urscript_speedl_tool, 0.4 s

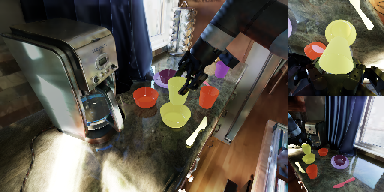R 118 254 406, -43 90 8, 5 12 -99, 73. Camera 429, -1 60 80, 100 1 0

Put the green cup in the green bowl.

speedl(in_tool([0.023, 0.007, 0.052, 0.00, 0.00, 0.00]), a=5)
rq_move(156)
